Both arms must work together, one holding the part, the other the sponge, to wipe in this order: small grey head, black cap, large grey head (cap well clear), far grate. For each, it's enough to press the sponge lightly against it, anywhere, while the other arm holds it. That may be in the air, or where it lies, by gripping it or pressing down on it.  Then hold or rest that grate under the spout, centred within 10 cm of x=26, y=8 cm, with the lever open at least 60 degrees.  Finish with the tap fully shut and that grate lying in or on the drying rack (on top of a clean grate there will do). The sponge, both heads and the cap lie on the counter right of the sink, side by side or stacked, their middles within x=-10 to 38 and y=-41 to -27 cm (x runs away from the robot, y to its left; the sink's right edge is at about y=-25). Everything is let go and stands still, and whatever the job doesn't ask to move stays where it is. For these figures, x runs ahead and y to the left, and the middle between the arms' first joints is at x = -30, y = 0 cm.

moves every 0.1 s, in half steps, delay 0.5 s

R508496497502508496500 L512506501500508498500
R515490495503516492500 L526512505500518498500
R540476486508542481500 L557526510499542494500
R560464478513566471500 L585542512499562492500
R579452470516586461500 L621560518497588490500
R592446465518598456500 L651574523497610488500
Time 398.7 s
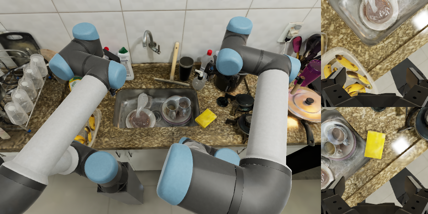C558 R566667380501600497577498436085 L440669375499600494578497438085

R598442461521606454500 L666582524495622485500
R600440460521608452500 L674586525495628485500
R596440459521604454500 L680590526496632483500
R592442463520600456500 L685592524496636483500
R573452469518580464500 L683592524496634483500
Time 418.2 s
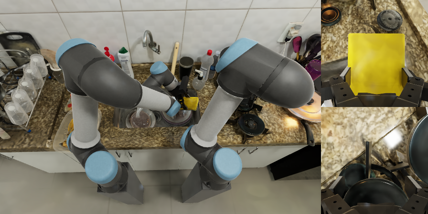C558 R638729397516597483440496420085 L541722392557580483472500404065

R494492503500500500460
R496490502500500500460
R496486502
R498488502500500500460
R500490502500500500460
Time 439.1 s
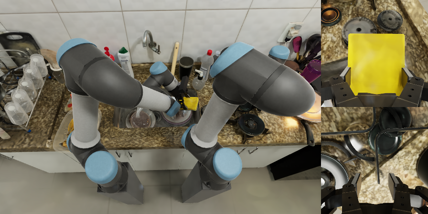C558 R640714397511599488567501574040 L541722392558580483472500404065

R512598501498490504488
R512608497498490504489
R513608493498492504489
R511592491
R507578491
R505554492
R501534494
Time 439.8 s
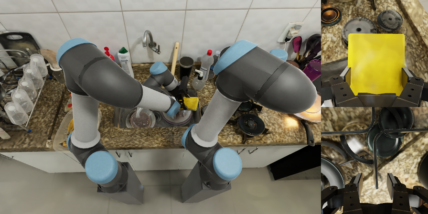C558 R641721398511599488565502576032 L541722392558580483472500404065

R498518496500500500475
R496508498500500500475
R496502498500500500475
R496502498
R496502498500500500491
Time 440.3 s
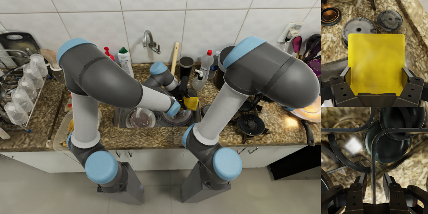C558 R643734397510599487563504578025 L541722392558580483472500404065

R496500498500500500493
R496500500500500500493
R496500500500500500493
hold
hold
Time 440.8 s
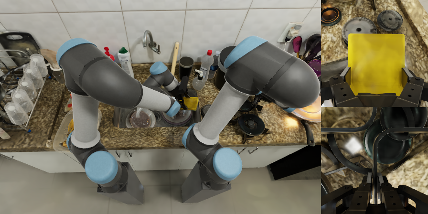C558 R644735397510599487563503578007 L541722392558580483472500404065

R496486496
R497470494
R492436479502496502493
R487406467506492505494
R461404442513480513495 L518500504
R433412423518468522495 L535498507
R410434409523460528495 L589498519
R395452401527454531495 L636498529
R410468417524460526495 L656500533
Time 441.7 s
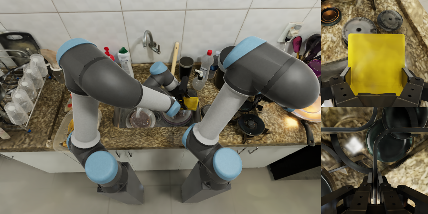C558 R643732396510599487563504578006 L541722392558580483472500404065

R426478435520468522495 L661500534
R450488459515478513495 L634500523
R470492477509486509495 L605500512
R483496488506492505495 L578500508
R490496495 L560500506
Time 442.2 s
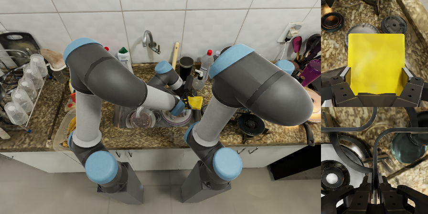C558 R634720384500600496549503587006 L550722394558580483472500404065

R494498497 L543500516
R496498500 L532500527
R496498500 L522500524
L514500519
R496500502 L509500513
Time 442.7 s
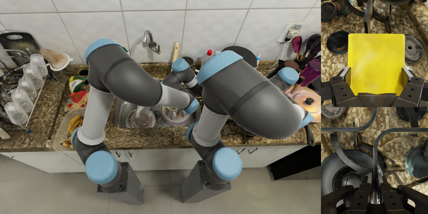C558 R627719378492600503539501592006 L568722397558579483472500404065

R494502501 L507498509
R494502501 L505498507
R494502501 L504498504
R494502501 L504498504
R494502501 L504498502
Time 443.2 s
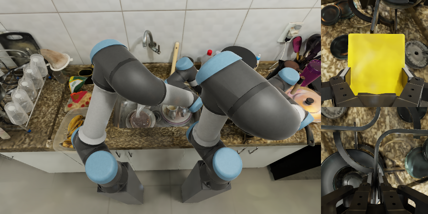C558 R627718378492600503538500592006 L573722399558580483472499404065

R506500499500510500494 L491498511
R518500498500518500494 L478498518
R539498494500534500494 L479504514504508504490
R559496490500548500494 L483510506505516511490
R561494492500548500494 L503524486510534521490
R557494491500544500494 L523534468515548530490
R543496496500530500494 L536544459517550532490
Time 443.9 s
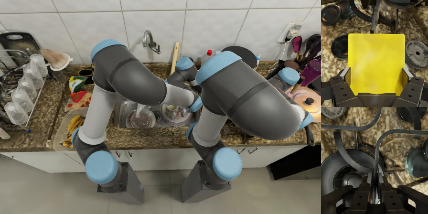C558 R627718377492600503539500592006 L573723400558580483472499404065

R528498499500520500494 L543552454517548532490
R518498500500510500494 L542562460512538523490
R510500501 L540570466508526517490
R508500503 L533566475505516511490
R504500502 L528558483503508506490
